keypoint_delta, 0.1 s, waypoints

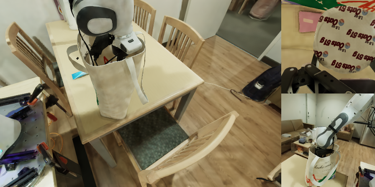R -87 444 492, -9 99 9, 4 -8 100, 86. Camera 605, 0 78 62, 100 -1 0

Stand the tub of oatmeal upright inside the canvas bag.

R492550499484496550517502463
